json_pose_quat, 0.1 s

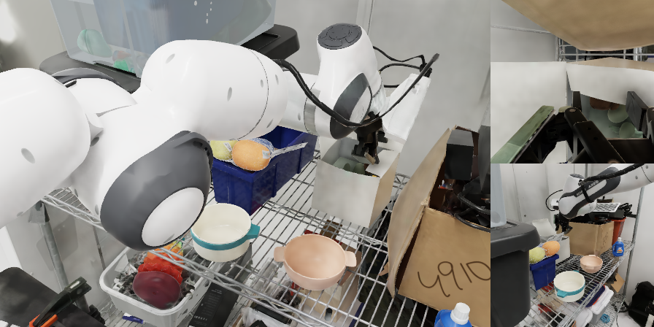R 916 -150 167, 54 -11 -84, -84 -6 -53, 50. Camera 84 -394 672, 68 48 -55, 58 -81 0
{"arm": {"position": [0.916, -0.150, 0.167], "rotation": [0.153, -0.688, 0.667, -0.241], "gripper": 0.050}}

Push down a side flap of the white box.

{"arm": {"position": [0.917, -0.153, 0.165], "rotation": [0.153, -0.687, 0.668, -0.242]}}
